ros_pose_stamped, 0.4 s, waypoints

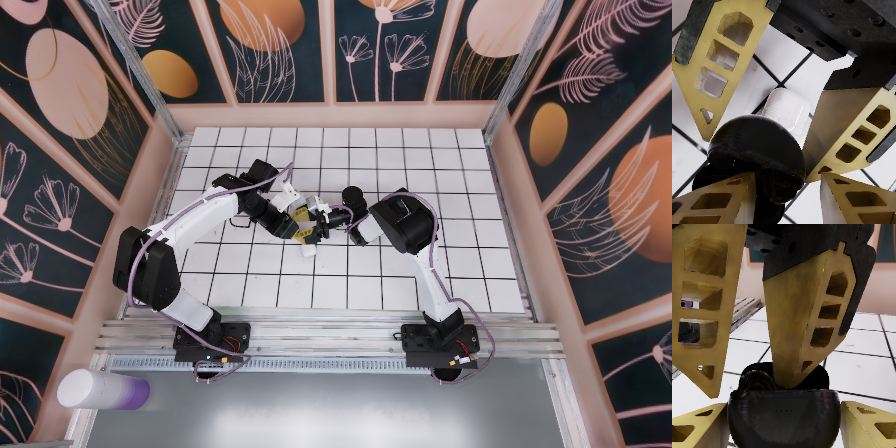R 283 87 102, -27 96 -1, 96 27 -2, 50. L 265 100 125, 4 -45 -89, -69 -66 30, 26. Camera -186 -53 947, 49 2 -87, 1 -100 -2
right_pose: {position: {x: 0.2827, y: 0.0873, z: 0.1021}, orientation: {x: -0.435, y: -0.560, z: -0.421, w: 0.566}}
right_gripper: {position: 0.0496}
left_pose: {position: {x: 0.2648, y: 0.0999, z: 0.1247}, orientation: {x: 0.905, y: -0.358, z: 0.105, w: 0.205}}
left_gripper: {position: 0.0262}

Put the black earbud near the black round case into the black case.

right_pose: {position: {x: 0.2803, y: 0.0885, z: 0.1018}, orientation: {x: -0.433, y: -0.561, z: -0.422, w: 0.565}}
right_gripper: {position: 0.0369}
left_pose: {position: {x: 0.2582, y: 0.1196, z: 0.1505}, orientation: {x: 0.906, y: -0.358, z: 0.102, w: 0.202}}
